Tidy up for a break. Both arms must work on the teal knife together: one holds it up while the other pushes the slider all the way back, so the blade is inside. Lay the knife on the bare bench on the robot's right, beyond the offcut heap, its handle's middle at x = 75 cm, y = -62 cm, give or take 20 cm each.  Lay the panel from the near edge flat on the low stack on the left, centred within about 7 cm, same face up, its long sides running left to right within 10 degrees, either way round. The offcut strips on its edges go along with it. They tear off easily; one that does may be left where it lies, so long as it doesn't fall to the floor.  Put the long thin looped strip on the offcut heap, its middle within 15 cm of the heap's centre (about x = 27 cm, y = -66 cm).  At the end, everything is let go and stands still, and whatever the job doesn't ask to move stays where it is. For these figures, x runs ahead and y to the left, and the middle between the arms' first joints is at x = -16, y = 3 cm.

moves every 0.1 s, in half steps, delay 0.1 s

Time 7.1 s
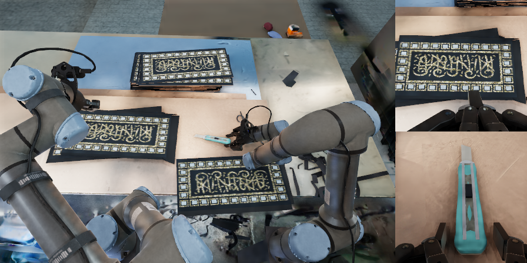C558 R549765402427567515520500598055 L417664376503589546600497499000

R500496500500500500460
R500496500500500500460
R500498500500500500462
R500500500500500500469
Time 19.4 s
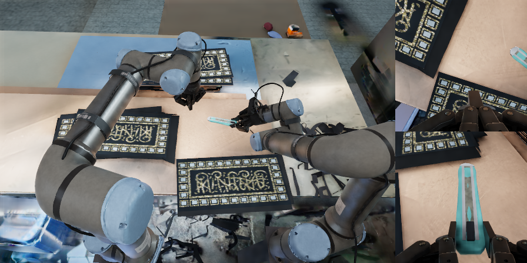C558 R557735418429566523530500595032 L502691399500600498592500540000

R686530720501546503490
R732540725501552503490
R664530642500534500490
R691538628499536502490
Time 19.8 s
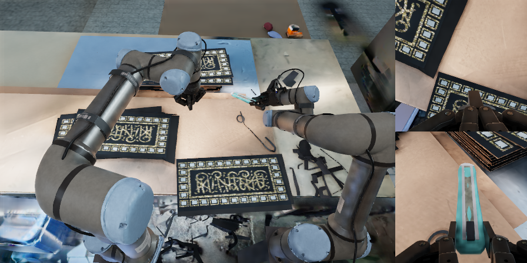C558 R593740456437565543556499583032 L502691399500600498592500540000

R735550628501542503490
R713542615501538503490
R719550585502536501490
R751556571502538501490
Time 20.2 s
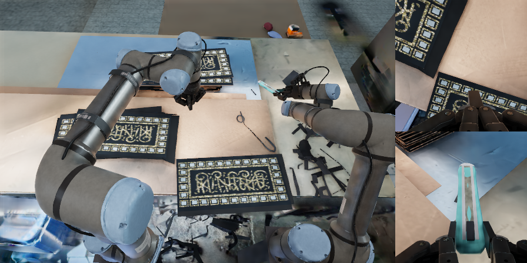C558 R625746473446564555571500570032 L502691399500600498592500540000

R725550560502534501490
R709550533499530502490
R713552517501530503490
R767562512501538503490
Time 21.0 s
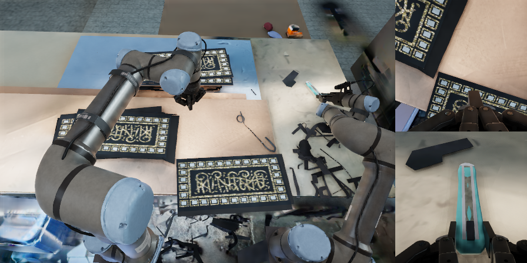C558 R698762483469562572592500539032 L502691399500600498592500540000

R503506499
R501506498
R501506498
R501504498
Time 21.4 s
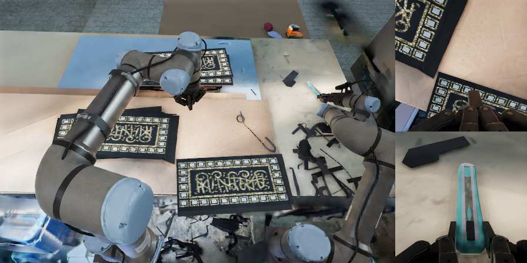C558 R698762483469562572592500539032 L502691399500600498592500540000

hold
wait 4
R500502500 L499500502500500500540
R500504500 L499500502500500500540
R500506500 L500500500500500500540
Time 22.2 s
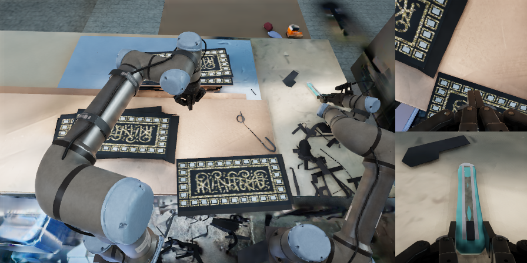C558 R698763483469562572592500539032 L502691399500600498592500540015

R500504500 L500500500500500500535
L500500500500500500523
R500502500 L500500500500500500510
R500504500
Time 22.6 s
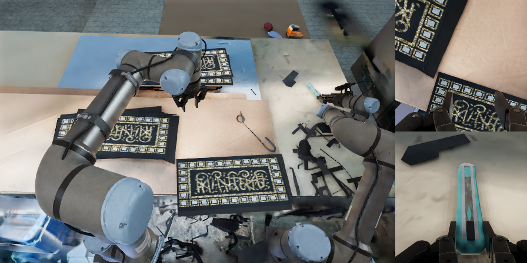C558 R698764483469562572592500539032 L502691399500600498592500540050

R500504500
R500504500
R500504500
hold
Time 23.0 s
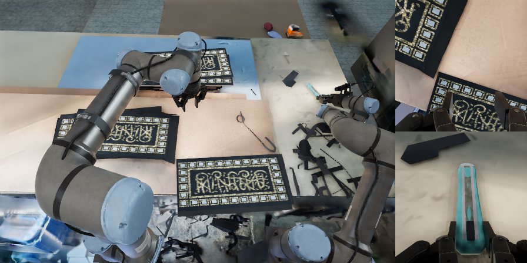C558 R698765483469562572592500539032 L502691399500600498592500540050

R500504500
R500504500
hold
R500504500
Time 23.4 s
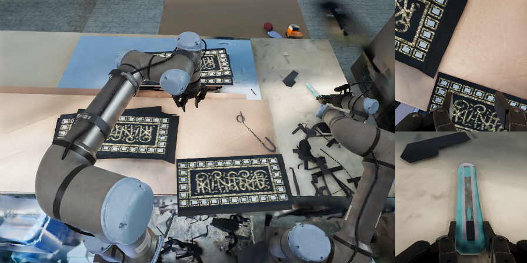C558 R698765483469562572592500539032 L502691399500600498592500540050

R500506500
R500500500
hold
R500498500
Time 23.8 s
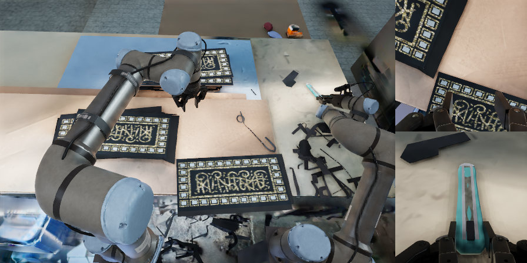C558 R698765483469562572592500539032 L502691399500600498592500540050

R500496500
R500494500
R499494502
R499494502
R501494503
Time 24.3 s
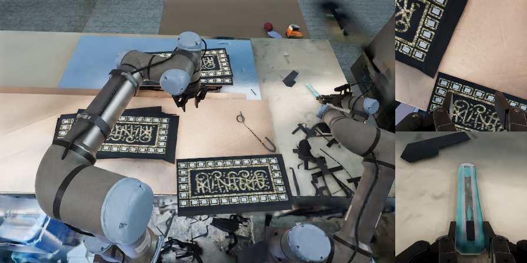C558 R698765482469563572592500539032 L502691399500600498592500540050

R501494503
R501494503502500501519
R500494500503500499519
R499494502503500499519
R501500498500500500512
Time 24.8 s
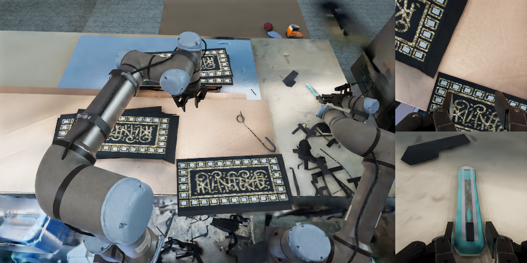C558 R698764483469562572592499539050 L502691399500600498592500540050

R501476498
R500452496
R508426484
R512418472
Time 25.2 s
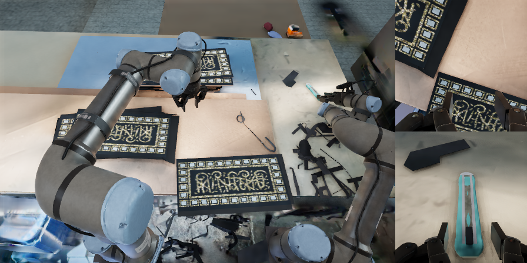C558 R698757482469562572592500539051 L502691399500600498592500540050

R513426469
R512438472
R508468484
R504486491
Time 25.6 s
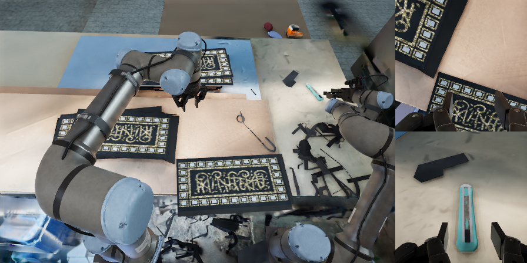C558 R700746477469562572592500539051 L502691399500600498592500540050

hold
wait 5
R479502503496500500500
R418510508486498502500
R332524510470496503500
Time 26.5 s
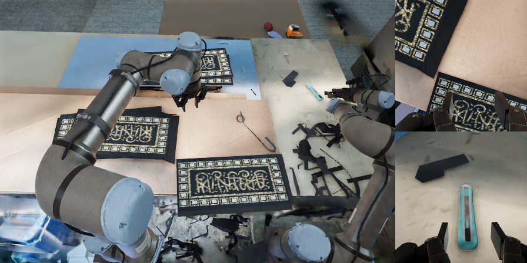C558 R696746477469564570592501540051 L502691399500600498592500540050

R249536498457492501500
R195546462446490496500
R292530464462492495500
R287532430461490489500
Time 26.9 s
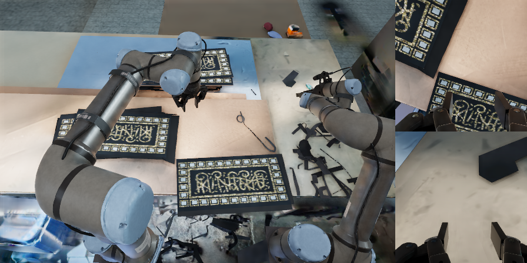C558 R648753472467582546590512543051 L502691399500600498592500540050

R265538388453488481500
R291532396460490482500
R324526372465490476500
R337526343466486470500
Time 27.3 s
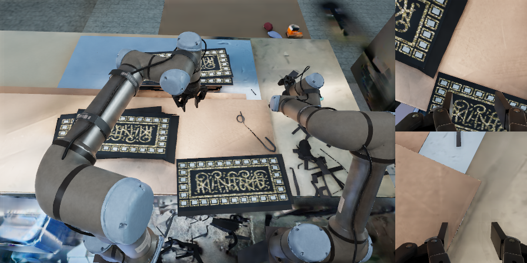C558 R618758456474593526589513544051 L502691399500600498592500540050

R355522361470486474500
R399516367475488474500
R419514366478488471500
R413514343477484466500
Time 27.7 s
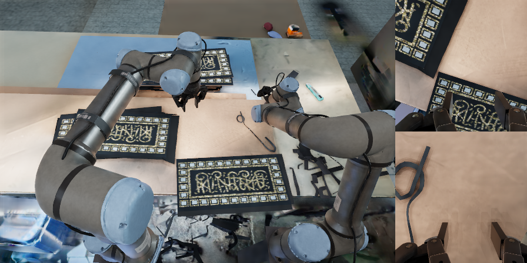C558 R592762427491599505586505551051 L502691399500600498592500540050

R456506404488490479500
R484502456496496491500
R495500488
hold
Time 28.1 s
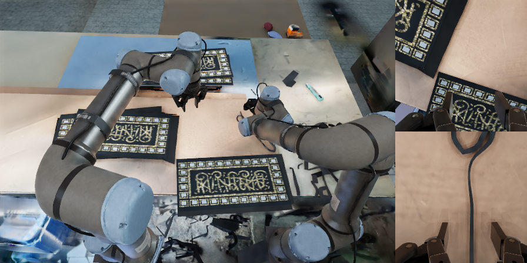C558 R587763415500600500584500555051 L502691399500600498592500540050

hold
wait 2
R502502501498498499464
R502504501498498499464
R501504503500498500465
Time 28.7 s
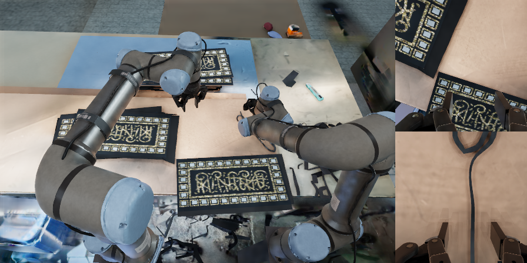C558 R587763415500600500583500555034 L502691399500600498592500540050

R502506501500500500481
R504506502
R504506500
R504504502
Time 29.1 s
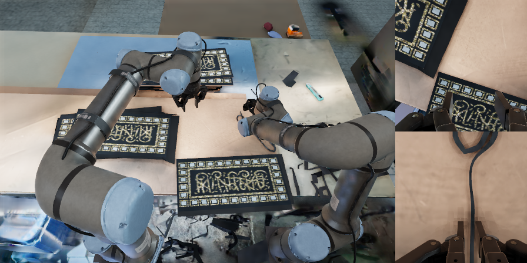C558 R587764415500600500583500555015 L502691399500600498592500540050

R504504502
R504504502
R504504502500498500500
R502504501
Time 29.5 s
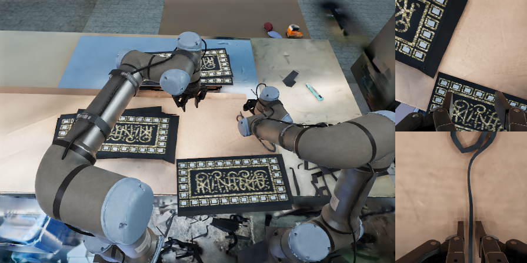C558 R587765415500600500583500556015 L502691399500600498592500540050

R502504501
R501502503
R502502501
R502502501
R502504501
R502504501
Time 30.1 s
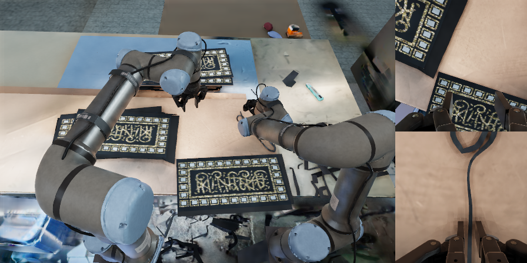C558 R588765416500600500583500556015 L502691399500600498592500540050

R500504500
R501504498
R500504500
R501504498
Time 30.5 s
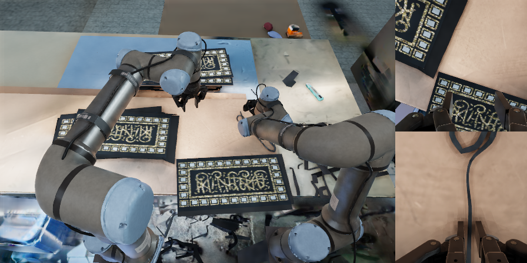C558 R588766416500600500583500556015 L502691399500600498592500540050

R500504500
R500504500
R500504500
R500500500
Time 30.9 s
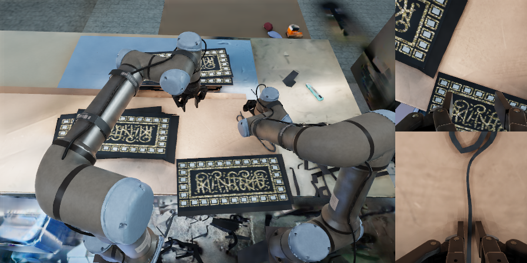C558 R588766416500600500583500556015 L502691399500600498592500540050

hold
R500498500
hold
R500500500
R500502500
